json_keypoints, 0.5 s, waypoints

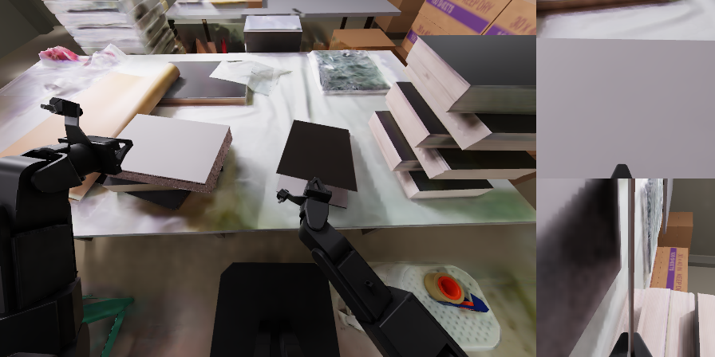R 483 -119 109, 94 -25 -23, 21 -7 97, 2. L 496 371 262, 86 -13 -50, -16 -99 -1, 0. Base. Camera 216 27 564, 52 1 -86, 1 -100 -1
{"right": {"points": [370.0, -89.7, 135.7, 480.7, -118.7, 98.1, 485.4, -120.3, 119.2]}, "left": {"points": [393.1, 387.4, 321.4, 494.4, 361.4, 261.6, 497.6, 381.1, 261.8]}, "base": [0.0, 0.0, 0.000]}

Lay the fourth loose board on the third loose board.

{"right": {"points": [368.4, -91.7, 132.8, 478.9, -121.9, 95.9, 483.3, -123.2, 115.3]}, "left": {"points": [393.2, 387.2, 321.3, 494.4, 361.2, 261.5, 497.6, 381.1, 261.6]}}
